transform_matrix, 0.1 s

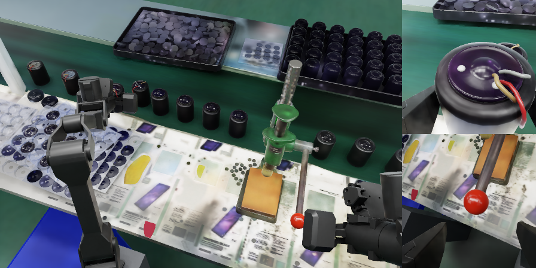R 133 -168 309, 39 49 -78, 37 -86 -35, 55. L 489 500 119, 87 22 -43, 24 -97 -1, 60. Camera -188 -36 891, 61 21 -77, 32 -95 0
right matrix: 0.841 0.371 0.393 0.133 0.150 -0.859 0.490 -0.168 0.519 -0.353 -0.778 0.309; gripper: 0.055
left matrix: 0.422 0.240 0.875 0.489 0.097 -0.971 0.219 0.500 0.902 -0.008 -0.432 0.119; gripper: 0.060

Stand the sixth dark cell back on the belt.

right matrix: 0.841 0.371 0.394 0.133 0.149 -0.859 0.490 -0.168 0.520 -0.353 -0.778 0.310
left matrix: 0.408 0.305 0.860 0.530 0.120 -0.952 0.281 0.555 0.905 -0.012 -0.425 0.109; gripper: 0.045
